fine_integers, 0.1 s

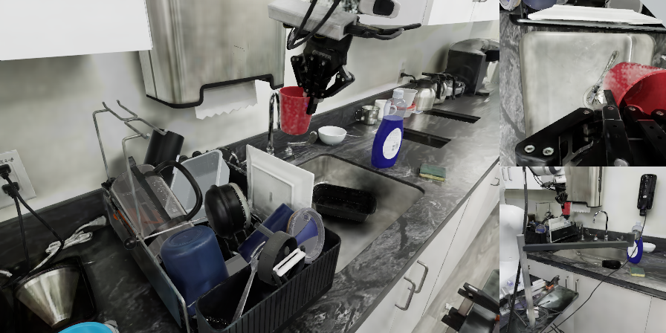R 519 67 481, 20 2 -98, 98 3 20, 4. Camera 173 512 640, 68 -57 -46, -65 -76 -2
51890,6739,48093,20893,21552,2422,395

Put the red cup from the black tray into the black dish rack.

50508,9995,48723,21224,21184,2101,32
